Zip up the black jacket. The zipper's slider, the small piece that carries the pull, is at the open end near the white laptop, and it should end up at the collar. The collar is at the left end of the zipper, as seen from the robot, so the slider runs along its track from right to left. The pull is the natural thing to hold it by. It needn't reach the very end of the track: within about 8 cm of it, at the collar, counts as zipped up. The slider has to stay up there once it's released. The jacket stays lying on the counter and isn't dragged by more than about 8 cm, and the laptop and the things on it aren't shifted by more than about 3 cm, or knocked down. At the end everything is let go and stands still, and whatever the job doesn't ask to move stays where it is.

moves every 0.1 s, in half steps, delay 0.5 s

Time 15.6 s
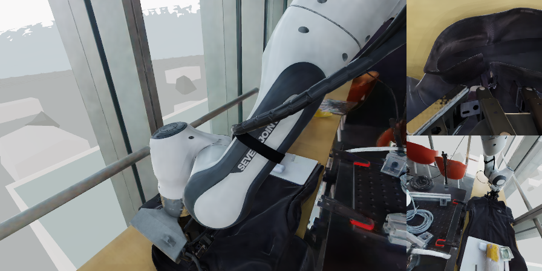C525 R483623337499600501421499561035e577487327

R499502498
hold
hold
R497484499
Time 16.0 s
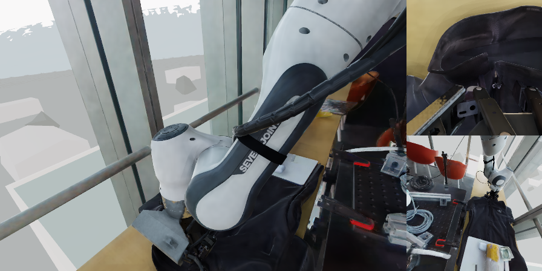C525 R485625337501600500421500561034e577487326

R498468501
R500434500500500500540
R503406501499500498540
R507386501499500498540
R513376499500500496540
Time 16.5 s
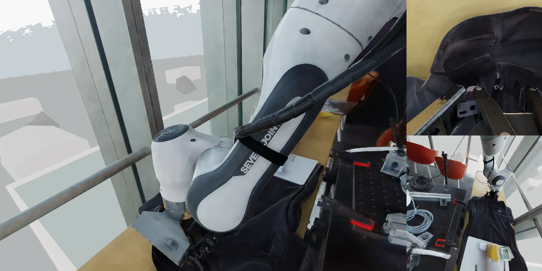C525 R485625336500600500421500561034e577486326

R521392500499500494532
R523412501499500494523
R525446500501500493514
R523474501502500495505
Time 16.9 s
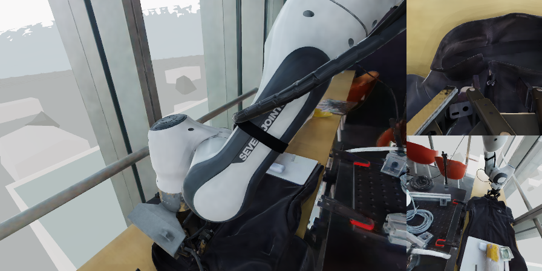C525 R482615336498600500421498561055e578480326

R520492503
R515498503
R511498503
R507496505
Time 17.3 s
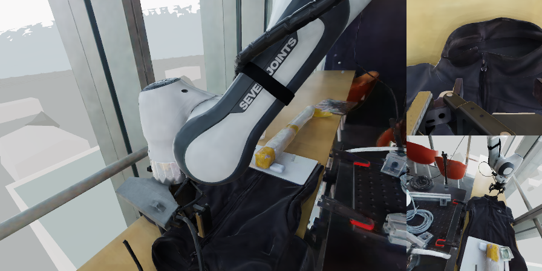C525 R482601336498600500421499561088e581471326

R505494504
R505494504
R504494503
R503496501
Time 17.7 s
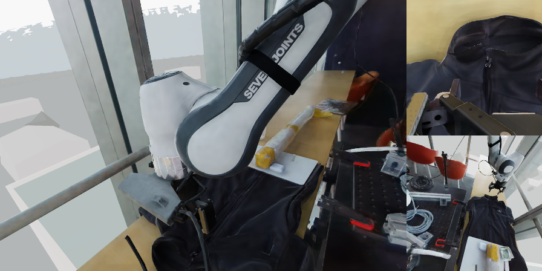C525 R484600336499600500421500561088e582469326

hold
hold
hold
hold
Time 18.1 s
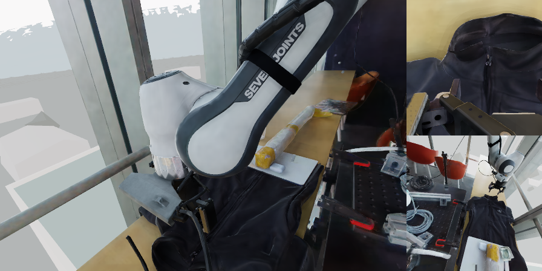C525 R484600336500600500421500561088e582469326

hold
hold
hold
hold
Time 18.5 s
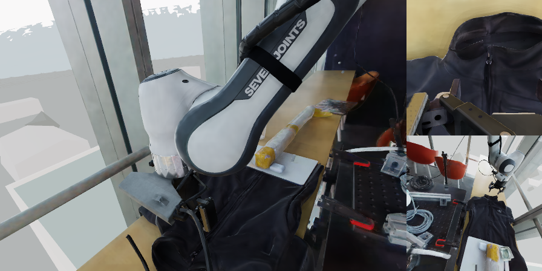C525 R485600336500600500421500561088e582468325

hold
hold
hold
hold
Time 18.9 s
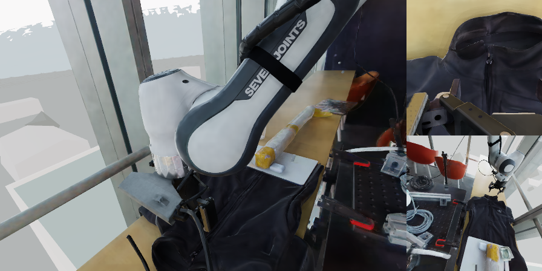C525 R485600336500600500421500561088e582468325

hold
hold
hold
hold
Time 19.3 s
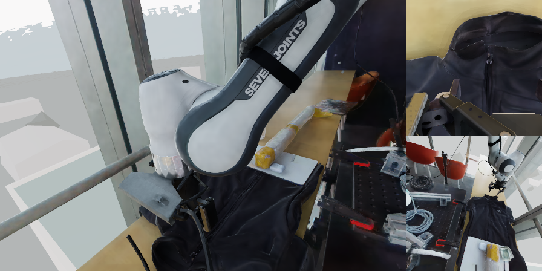C525 R485600336500600500421500561088e582468325

done
